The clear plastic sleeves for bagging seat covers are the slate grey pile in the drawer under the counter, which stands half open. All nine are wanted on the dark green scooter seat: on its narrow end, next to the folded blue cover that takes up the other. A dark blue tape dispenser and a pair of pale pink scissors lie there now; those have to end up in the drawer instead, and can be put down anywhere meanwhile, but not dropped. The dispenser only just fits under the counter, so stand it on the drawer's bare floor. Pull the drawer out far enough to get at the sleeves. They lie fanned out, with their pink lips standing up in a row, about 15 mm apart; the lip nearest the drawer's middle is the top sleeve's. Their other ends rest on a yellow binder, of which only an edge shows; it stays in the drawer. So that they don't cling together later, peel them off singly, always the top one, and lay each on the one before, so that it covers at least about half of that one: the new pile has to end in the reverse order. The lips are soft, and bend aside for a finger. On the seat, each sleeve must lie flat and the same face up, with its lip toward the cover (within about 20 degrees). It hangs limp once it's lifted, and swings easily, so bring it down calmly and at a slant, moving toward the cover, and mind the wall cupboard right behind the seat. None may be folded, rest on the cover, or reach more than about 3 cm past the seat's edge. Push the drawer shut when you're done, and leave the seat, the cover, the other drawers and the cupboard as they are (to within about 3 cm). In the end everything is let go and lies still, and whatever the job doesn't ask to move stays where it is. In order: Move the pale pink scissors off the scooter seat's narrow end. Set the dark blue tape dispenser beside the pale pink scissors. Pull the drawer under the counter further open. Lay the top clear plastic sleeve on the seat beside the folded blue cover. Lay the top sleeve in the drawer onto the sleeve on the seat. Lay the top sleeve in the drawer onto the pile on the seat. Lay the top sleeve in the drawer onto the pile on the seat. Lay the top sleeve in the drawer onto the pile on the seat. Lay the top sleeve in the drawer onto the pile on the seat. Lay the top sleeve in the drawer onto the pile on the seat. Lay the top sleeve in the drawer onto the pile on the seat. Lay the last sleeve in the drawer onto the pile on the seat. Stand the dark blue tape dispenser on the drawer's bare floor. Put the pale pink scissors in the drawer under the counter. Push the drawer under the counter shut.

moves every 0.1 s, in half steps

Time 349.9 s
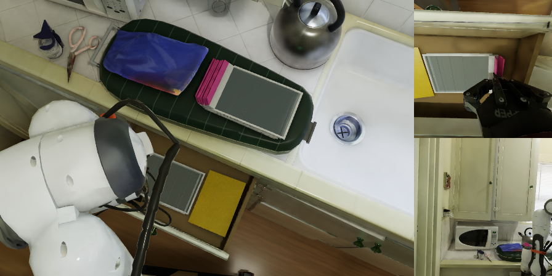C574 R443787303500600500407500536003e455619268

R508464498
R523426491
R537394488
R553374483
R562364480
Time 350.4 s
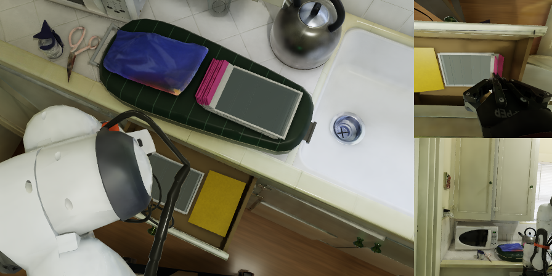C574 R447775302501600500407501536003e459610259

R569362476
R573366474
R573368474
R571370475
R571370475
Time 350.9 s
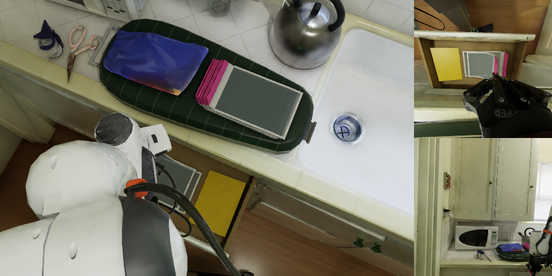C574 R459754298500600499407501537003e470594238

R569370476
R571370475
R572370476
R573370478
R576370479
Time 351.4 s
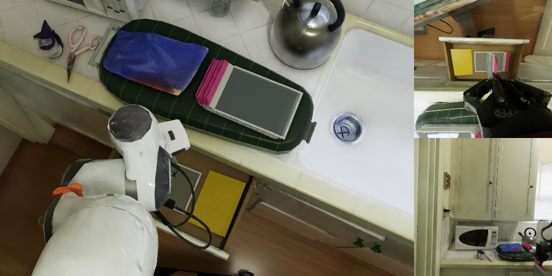C574 R470733293499600498407500537003e477587210

R578370479
R581372480
R582372482505500497497
R584374481505500497497
R586372484504500495497e490534381
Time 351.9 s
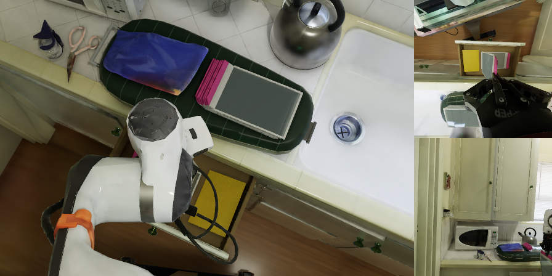C574 R480712288497600498407498536003e481590184

R588370488503502494497e487534399
R589368490503502494497
R591368489503502494497
R597370492502502492497
R603372493502502492497
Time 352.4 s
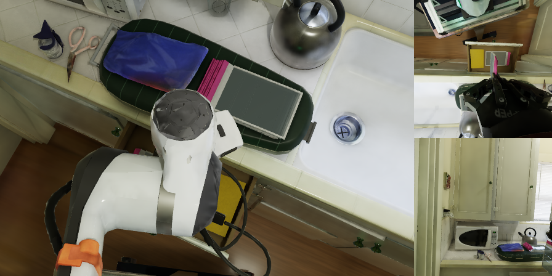C574 R491691285496600500407497536003e480596169

R611380500502502492497
R619386505499502491497
R624404513498502492497
R623418520498504492497
R610436521495504491497
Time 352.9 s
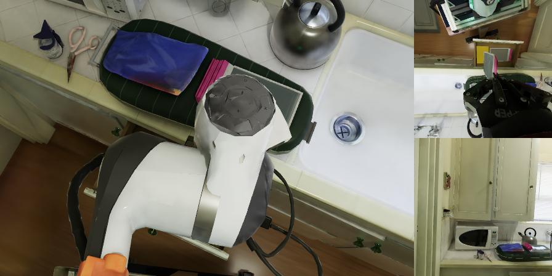C574 R506675284496600503407495535003e479597166

R611450527495504491497
R617458533492504491497
R612464532492504491497
R619470537492504491497
R624474541492504491497
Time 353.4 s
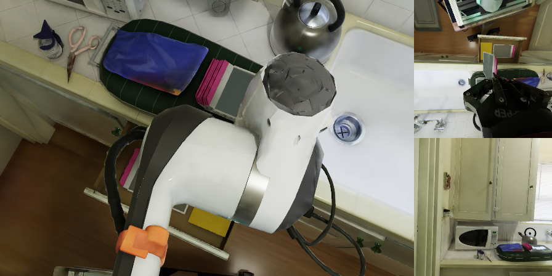C574 R519670289495600503407495535003e481594174

R617476538494504490497
R620480543494504490497
R625484547494504490497
R617486545496504489497
R621488552496504489497
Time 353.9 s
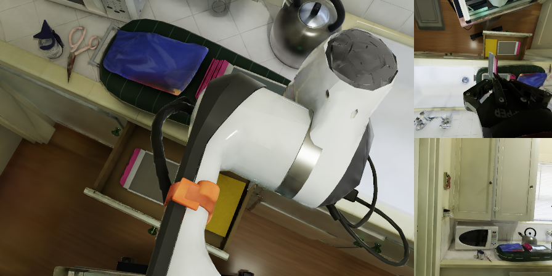C574 R534669293496600501407495536003e484590185

R623488555496504489497
R613488554497504490497
R615488558498504492497
R617488561498502492497
R610488556498502492497
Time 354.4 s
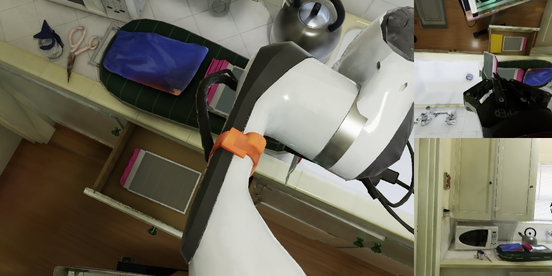C574 R548670300496600501407496536003e486588198

R612490560498502492497
R615492565498504492497
R607492560498504492497
R583508574497502490497
R556522588497502490497
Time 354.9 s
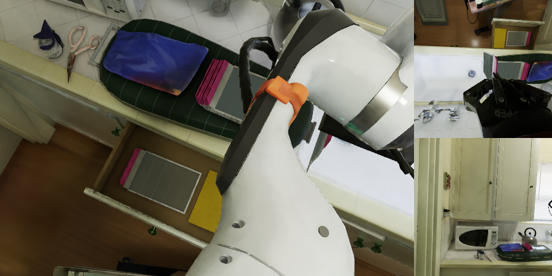C574 R559671308496600501407495536003e488588212

R540524583497502490497
R511528575497502490497
R489528564497502490497
R470528559499504491497
R458532555499506491497
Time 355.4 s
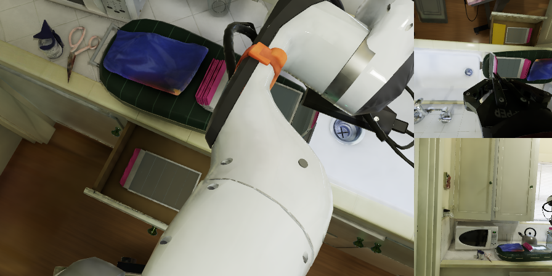C574 R554678319496600499406497534003e488589222

R453538551502508492497
R453546546502508492497
R454554543500508493497
R454558541500508493497
R455560542500508493497
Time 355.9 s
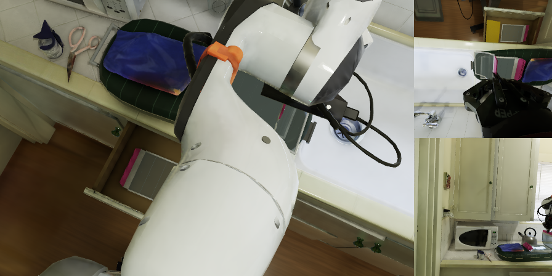C574 R540687326497600499406497534003e486589224

R476544535500508493497
R476546535502508492497
R474548539502508492497
R464556542503508494497
R475546536501506495497
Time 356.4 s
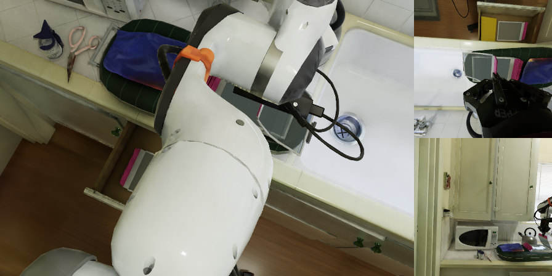C574 R530696330497600499406498534003e485590227

R474550539501506495497
R470554541501506495497
R462560546501506495497
R472550540500506493497
R470552541500506493497
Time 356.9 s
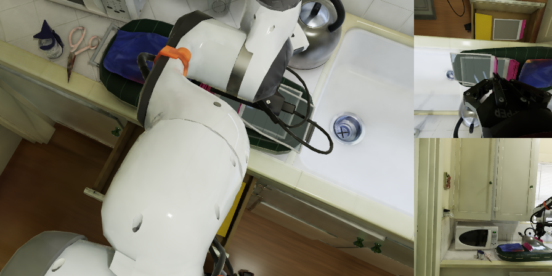C574 R520705334497600499406498534003e483591232

R467556543503506494497
R464558545503506494497
R472550540501506495497
R477546536501506495497
R484542535501506495497
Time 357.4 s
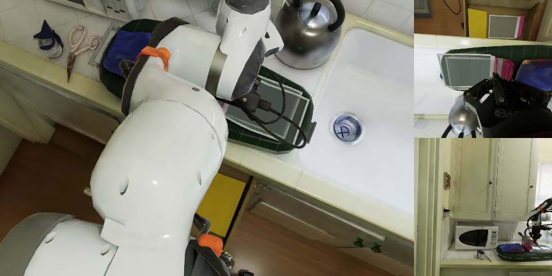C574 R511713339498600499406498534003e481593237

R487538533501506495497
R490534531501506495497
R492530530501506495497
R497526530502506496497
R500524528502506496497
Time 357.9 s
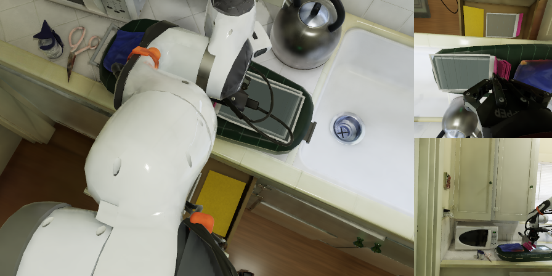C574 R507718341498600499406498534003e479594241

R502522527502506496497
R502522527501506495497
R500522528501506495497
R504518526501506495497
R507516524501506495497
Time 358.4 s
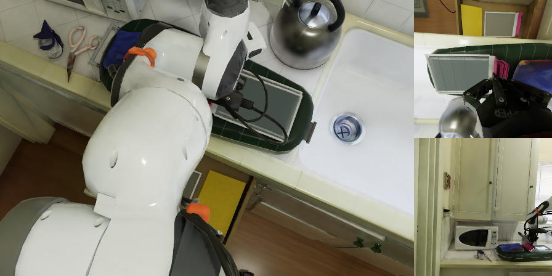C574 R505720342498600499406498535003e479595242

R511512523501506495497
R513510522501506495497
R513508522502506496497
R513508522502504496497
R512508521
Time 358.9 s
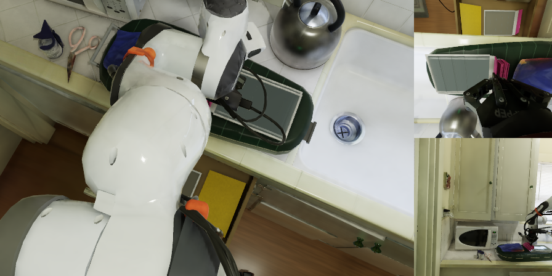C574 R505721343499600500407499536003e478595243

R512508516
R511506510
R510502506
R507500500
R506496499
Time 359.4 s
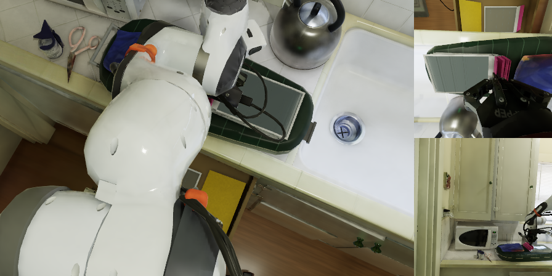C574 R506722345500600500407500537003e478597245

R502496496
R500498496
R500498496
R500498496
R500498496
R500498496
R500498496
R500498496
R500498496
R500496496499500498522
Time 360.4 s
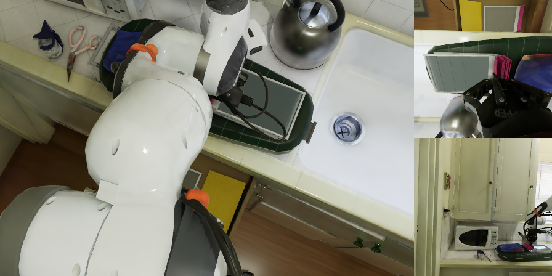C574 R506722345500600500407500537004e478596245

R500496496499500498522
R496478493500500500520
R493460492500500500512
R466444474
R438436453
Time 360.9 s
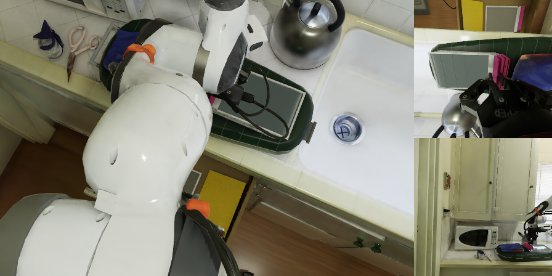C574 R506717345501600501406501535025e479595242

R413454439
R402478432498502501500
R401498430
R431508445
R434512451499504498500
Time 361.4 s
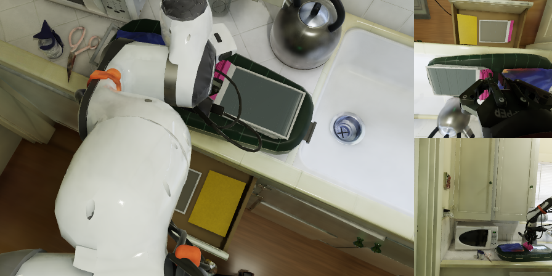C574 R490713335501600500406501534025e478591231

R433512453
R422514451501502497500
R438510462
R435508460
R433508456
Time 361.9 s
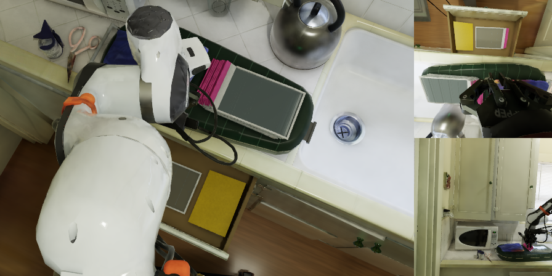C574 R478716328502600500406502533025e477589226

R422512451502504499500
R440508461
R437510460
R434510458503504498500
R423514452
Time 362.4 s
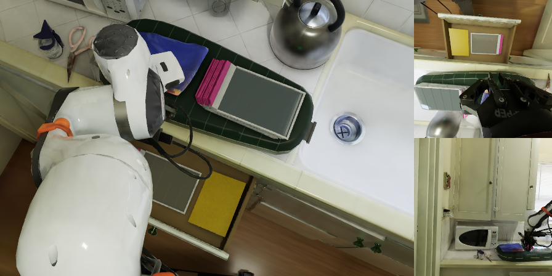C574 R466718321503600500405503532025e476588222

R440510461
R439516459
R439522459502502499500
R430530455
R445524465
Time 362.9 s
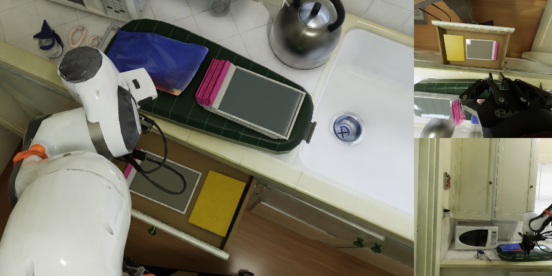C574 R454721314504600501405504531025e475588219

R446536467
R449546468
R444560463
R456552472
R462566478
